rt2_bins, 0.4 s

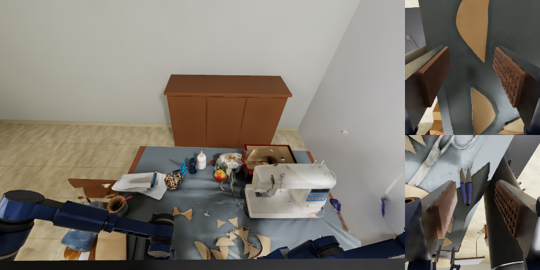R 133 -205 113, -8 36 -93, -97 -23 0, 37. L 154 129 43, -1 0 -100, 100 -6 -1, 41. Base. Camera 21 2 952, 73 0 -69, 0 -100 -1

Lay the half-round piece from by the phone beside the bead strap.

0 128 128 128 128 128 128 130 129 128 186 128 128 128 111 128 128 128
